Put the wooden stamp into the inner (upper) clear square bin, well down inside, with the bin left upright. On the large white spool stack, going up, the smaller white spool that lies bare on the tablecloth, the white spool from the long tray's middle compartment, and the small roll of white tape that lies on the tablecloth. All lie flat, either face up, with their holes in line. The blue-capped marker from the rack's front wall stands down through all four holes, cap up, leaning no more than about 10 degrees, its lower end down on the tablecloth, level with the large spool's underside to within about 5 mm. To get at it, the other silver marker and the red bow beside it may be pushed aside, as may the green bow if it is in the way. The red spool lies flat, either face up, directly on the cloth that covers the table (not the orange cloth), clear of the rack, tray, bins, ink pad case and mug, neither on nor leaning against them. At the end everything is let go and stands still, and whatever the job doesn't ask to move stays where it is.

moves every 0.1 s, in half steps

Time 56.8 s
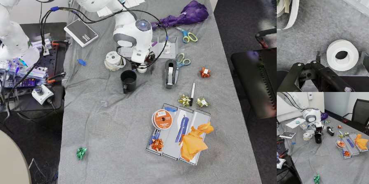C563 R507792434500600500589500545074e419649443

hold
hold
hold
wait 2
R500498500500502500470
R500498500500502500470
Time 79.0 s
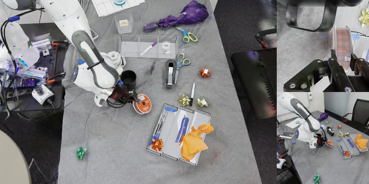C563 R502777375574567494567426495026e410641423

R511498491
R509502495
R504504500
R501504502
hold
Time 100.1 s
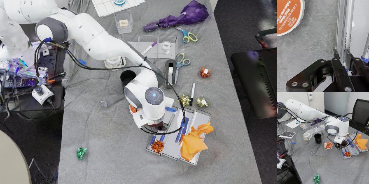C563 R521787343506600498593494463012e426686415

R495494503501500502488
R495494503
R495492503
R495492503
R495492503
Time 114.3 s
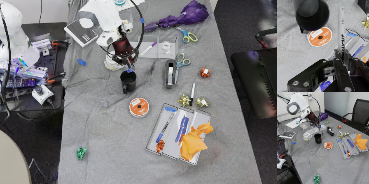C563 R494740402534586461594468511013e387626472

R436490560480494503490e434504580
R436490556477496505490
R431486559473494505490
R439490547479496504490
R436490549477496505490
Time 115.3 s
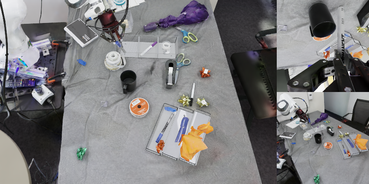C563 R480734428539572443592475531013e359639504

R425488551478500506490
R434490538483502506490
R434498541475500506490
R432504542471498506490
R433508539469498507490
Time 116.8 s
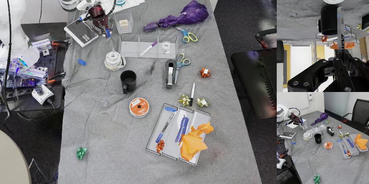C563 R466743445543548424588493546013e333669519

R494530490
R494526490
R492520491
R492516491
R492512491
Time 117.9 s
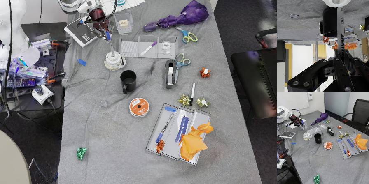C563 R466746443542548423589494545013e335670520

R494504501
R496502500
hold
R498496497
R500494496
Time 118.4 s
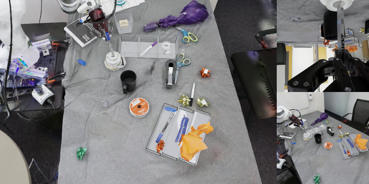C563 R465748444541550424589494545013e336668520

R501494497
R502494499
R502494499
R503494501
R501496502
R500496500
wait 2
R501504502497498502490
R500510504
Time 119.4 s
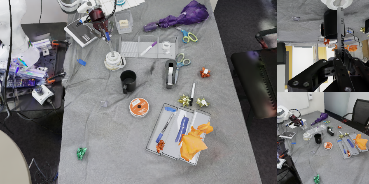C563 R465747444541550424589494545013e336667520

R500516504
R500524504
R503528505498500504490
R505530504
R507526503
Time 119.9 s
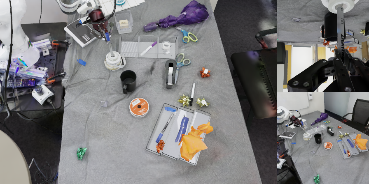C563 R465749444541550424589496546013e336668520

R508526502
R510528501498502501490
R510526501
R510522501
R509516499
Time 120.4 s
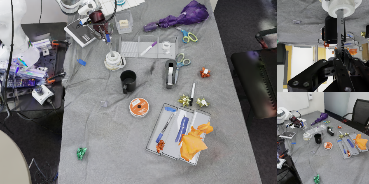C563 R465752444540550423589497545013e338668520

R509512499
R509512499
R509510499
R506508499
R503504498
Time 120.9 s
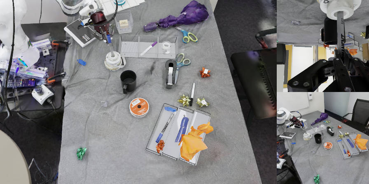C563 R466753444540549423589497545013e339670521

hold
hold
hold
R497500502
R497500502
R497500502
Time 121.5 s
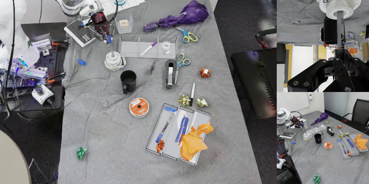C563 R466753444540549423589497545013e339671521

R497500502
R497500502
R497500502
R495504503
R495508503
R495512503499500503490
R497514502
R498516501499500503490
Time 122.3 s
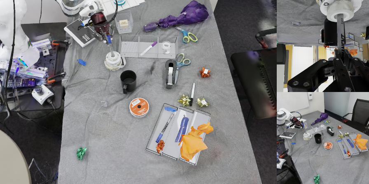C563 R466755444540549423589498545013e339671521

R500516500
R502512499
R503508498
R505506497
R505504497
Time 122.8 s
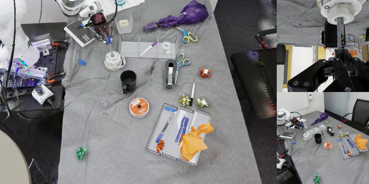C563 R465756445540549423589498545013e339671521

R505504497
R503502498
hold
hold
hold
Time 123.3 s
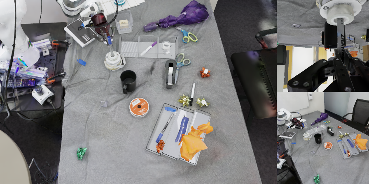C563 R466756445539550423589498545013e340671521

hold
R501506497498500501490
R501512497
R502518496498500504490
R503520498
R505516497
R504514500
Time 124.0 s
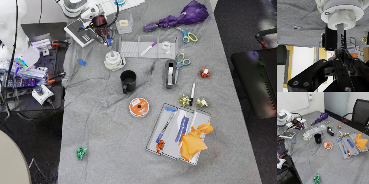C563 R466760444539550422590500545013e342673522

R504514500499498503490
R504512500
R504508500
R504504500
hold
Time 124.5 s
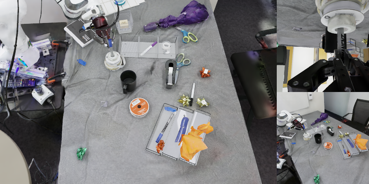C563 R466761444538550422589501545013e343674522

hold
hold
hold
R500506500
R500514500
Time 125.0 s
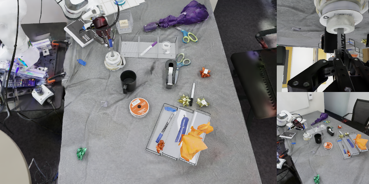C563 R466762444539550422589501545013e344674522

R500518500498500504490
R501520502
R503514501
R503514501
R503514501
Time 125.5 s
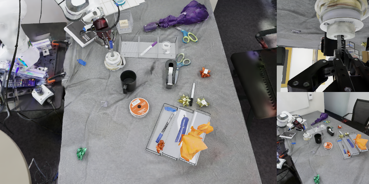C563 R466765444538550422589503546013e345675523

R500512500
R500508500
hold
hold
hold
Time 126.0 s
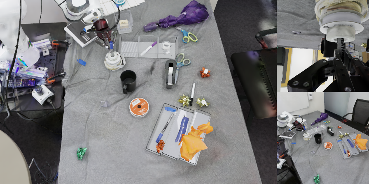C563 R467766444538550422589503546013e346676523

hold
R500506500
R497512499
R497512499
R499514498
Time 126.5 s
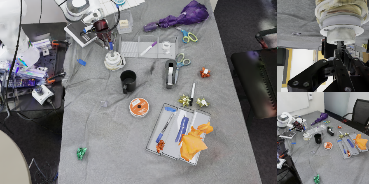C563 R466768444538550422589503545013e346677523

R500516500
R500514500
R502510499
R502504499
hold
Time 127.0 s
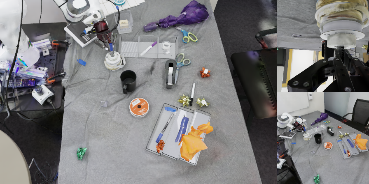C563 R466770444538549422589503545013e346678523

hold
hold
R501500502502500499523
R500500500502500499523
R500500500502500499523
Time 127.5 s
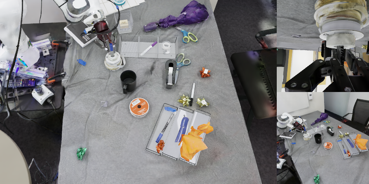C563 R466770444538550422589502545026e346678523

R499500498500500500514
R497500499500500500505
hold
hold
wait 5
R488494522500500500524
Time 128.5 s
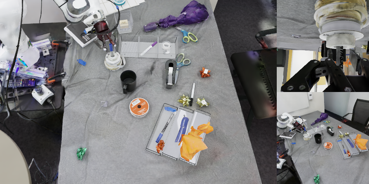C563 R466770444538550422589502545036e346678523

R477490542500500500524
R466472563500500500521
R457454576500502500512
R454428578
R452412574
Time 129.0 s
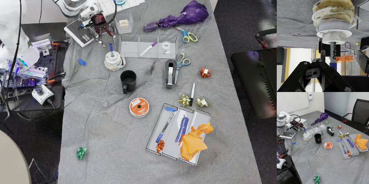C563 R463764456541548423588500547060e336677522

R461430547502506503500
R470456523501506506500
R478478502500504507500
R486486492498504508500
R490486492497502507500
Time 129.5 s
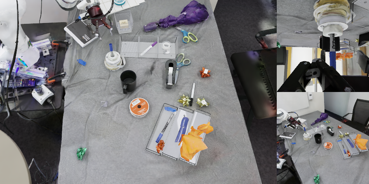C563 R460759461541549423589499546060e329673520

R492488495497502507500
R492490498500502507500
R494494501500502507500
R495498503
R498500504
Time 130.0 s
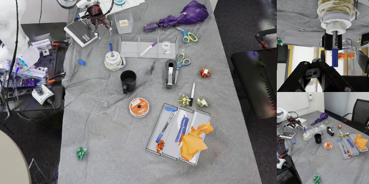C563 R459757460538549422589502545060e329670519

hold
hold
hold
hold
hold
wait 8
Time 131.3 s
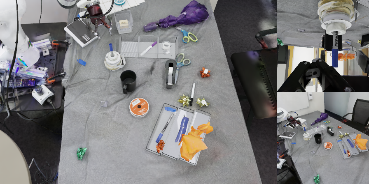C563 R458757460538550422589503545060e330669519

hold
hold
hold
hold
hold
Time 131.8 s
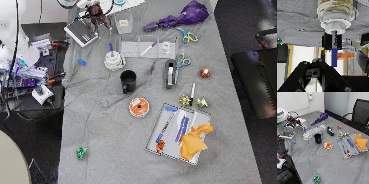C563 R459757460538549422589503545060e329670519

hold
hold
hold
hold
hold
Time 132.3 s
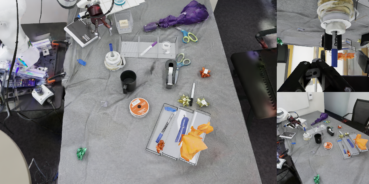C563 R459757460538549422589503545060e329670519

done
